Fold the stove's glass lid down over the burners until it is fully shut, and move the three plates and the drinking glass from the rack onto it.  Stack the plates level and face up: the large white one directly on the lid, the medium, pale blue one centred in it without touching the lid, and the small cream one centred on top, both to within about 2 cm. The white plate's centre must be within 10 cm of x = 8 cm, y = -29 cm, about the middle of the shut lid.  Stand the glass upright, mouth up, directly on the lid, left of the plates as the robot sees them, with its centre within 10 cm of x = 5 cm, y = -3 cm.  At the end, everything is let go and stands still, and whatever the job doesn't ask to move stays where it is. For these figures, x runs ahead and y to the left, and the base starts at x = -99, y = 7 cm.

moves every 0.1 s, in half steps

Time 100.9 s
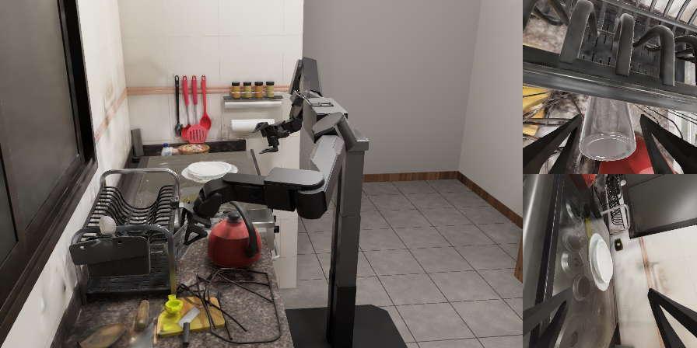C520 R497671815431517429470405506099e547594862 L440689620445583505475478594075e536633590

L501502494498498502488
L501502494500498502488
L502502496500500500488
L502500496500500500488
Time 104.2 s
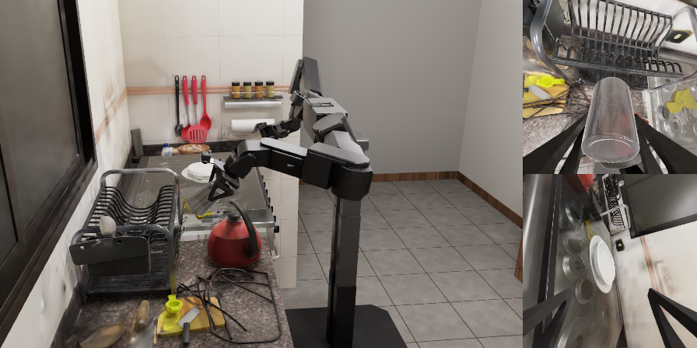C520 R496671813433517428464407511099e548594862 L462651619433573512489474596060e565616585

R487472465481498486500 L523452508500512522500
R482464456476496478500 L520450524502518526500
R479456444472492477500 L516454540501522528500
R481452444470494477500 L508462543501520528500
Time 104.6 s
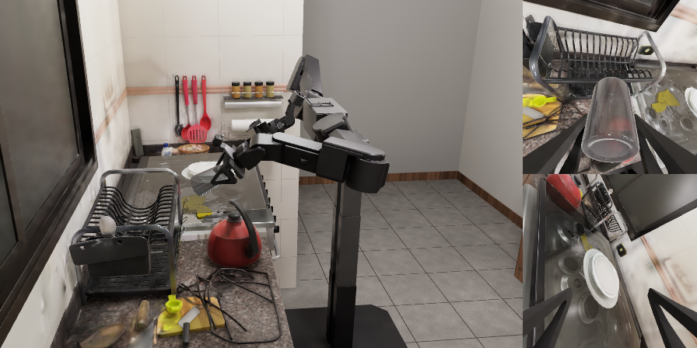C520 R492665805437515424449418526099e549591861 L465639625421557523508472596060e574612586

R481456444470494477500 L501474558503520528500
R481456444472492479500 L496482566501520528500
R487468465483496490500 L502502542501514512500
R487470465483496490500 L498504546501514512500
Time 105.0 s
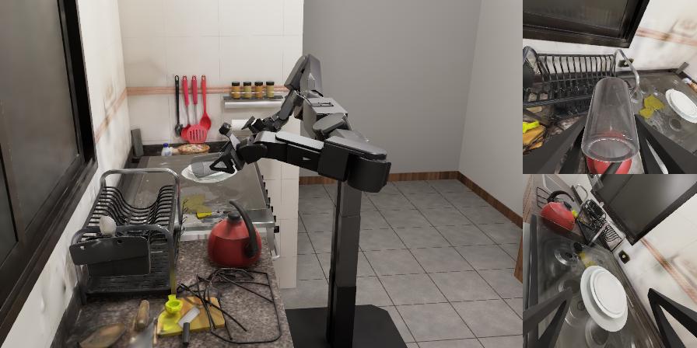C520 R489659797441511420436433538099e550589860 L464632635415541533524474594060e575612586

R484472456476494480500 L491494555502516522500
R488472461483494488500 L493504552501516514500
R486470458481494490500 L495508558503518512500
R482466454474496481500 L488498561502518520500
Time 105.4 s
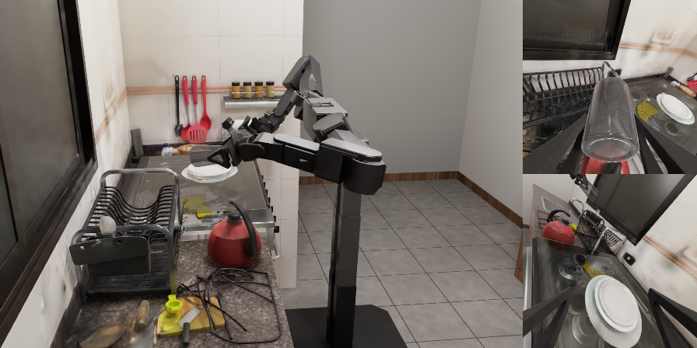C520 R486655791443508418427449545099e550590861 L462627644413526542537479590060e571614586

R486468460481494492500 L493504552503516512500
R488470457479492490500 L495506558503518514500
R482468454476494480500 L490498559502518522500
R486468460481494492500 L491504549503514512500
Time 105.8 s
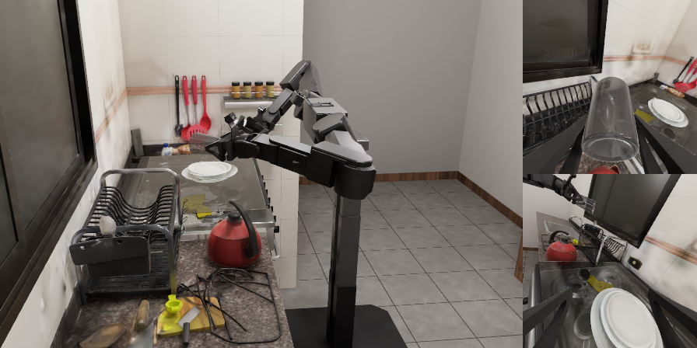C520 R482650783446503416421465550099e549595862 L461623655415512552550485585060e565617585

R488468461481494492500 L493506558503516512500
R484468456476496480500 L492496562502518522500
R488468461479494490500 L491502551503516514500e454540502
R490470459479492490500 L491506553503516512500e447546503
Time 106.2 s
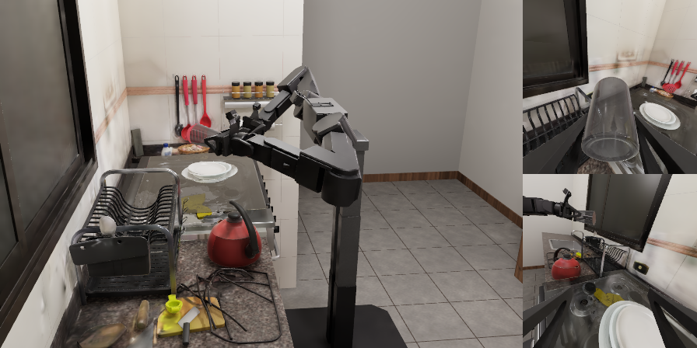C520 R479646777447497415416483552099e547602864 L460621665420501561560492579060e556622585

R484468456476494482500 L487492557504518522500
R487468463481494492500 L488492547504514516500
R490470461479494490500 L482496544504512516500
R484466456476496480500 L480492546504514524500
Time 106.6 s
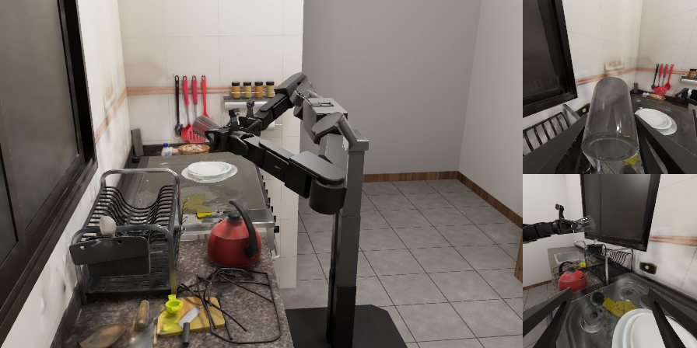C520 R475642770447493415415502553099e544609865 L460617676429488570570502571060e547629587

R492468459479494490500 L480502540505512513500
R494468459479492492500 L480506546505512514500
R486468458476494482500 L479500550502514524500
R489468463479494490500 L478504542505512513500
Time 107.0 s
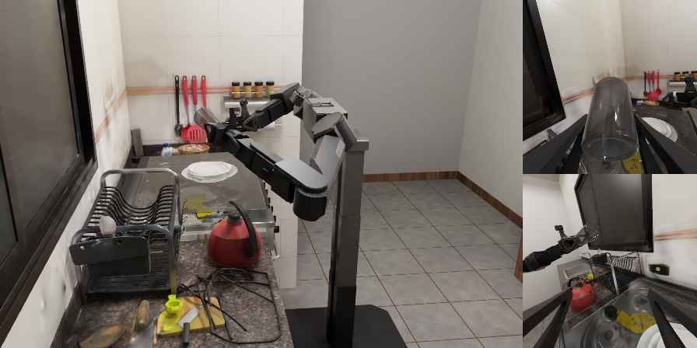C520 R472637762449485415415520548099e538620865 L459615687441475577577512563060e536635590

R494468459479494490500 L478508546505512513500
R486466458478496482500 L479510550502514522500
R494466459479494490500 L476510546503512514500e443544533
R498468458479492490500 L477514550503512514500e442548537
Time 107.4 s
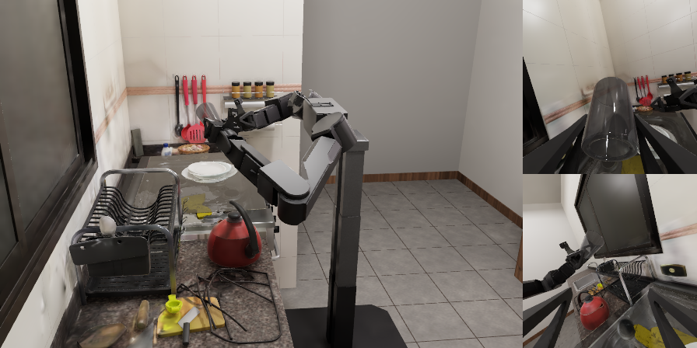C520 R469632756448480417417537543099e530631863 L459614698454467582581523554060e525641596

R489466463478494482500 L479518552504512522500
R493466463479494490500 L474522544505510511500
R498468462481494490500e458558476 L477528550503510508500
R491472467481496486500e460554474 L480530546501510514500
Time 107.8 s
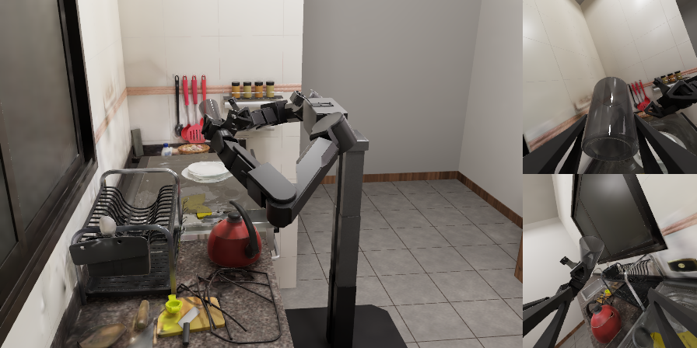C520 R466628750446476419422551537099e523639860 L458614707467459585580535548060e516647602

R496468461477494490500 L477532552503512512500
R502482474487494493500 L479526534502506504500
R502482482490496495500 L480524524500502502500
R498482484490498495500 L484520523499504506500
